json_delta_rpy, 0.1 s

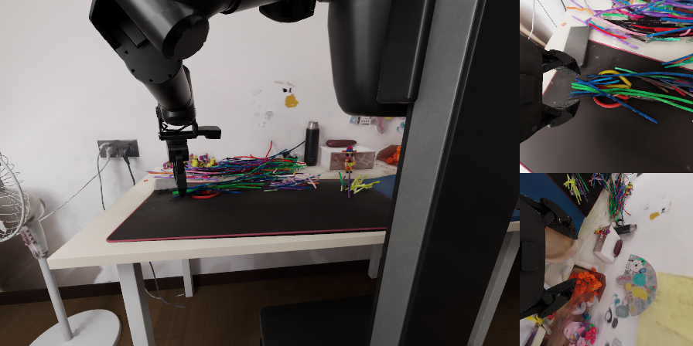R 274 -446 238, 75 29 -59, 39 -92 4, 92. L 205 539 29, 20 7 -98, -93 -31 -21, 58. Camera -512 370 291, 95 -12 -29, -13 -99 0

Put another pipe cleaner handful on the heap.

{"left": {"position": {"x": 0.7, "y": 0.0, "z": -1.6}, "rotation": {"roll": 0.1, "pitch": 0.0, "yaw": -0.3}, "grip": 0.20}}
